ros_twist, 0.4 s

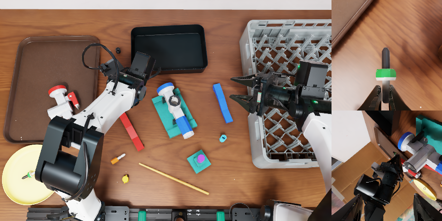R 342 -144 205, 40 82 -41, -67 -4 -74, 48. L 395 189 76, 41 34 -85, 64 -77 -1, 6. Camera 29 38 898, 34 1 -94, 1 -100 0

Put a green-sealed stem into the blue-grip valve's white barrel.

right_twist: {linear: {x: -0.052, y: 0.010, z: -0.050}, angular: {x: -0.56, y: 0.13, z: 0.03}}
right_gripper: {position: 0.048}
left_twist: {linear: {x: -0.078, y: -0.040, z: 0.085}, angular: {x: -0.46, y: 0.31, z: 0.03}}
left_gripper: {position: 0.000}
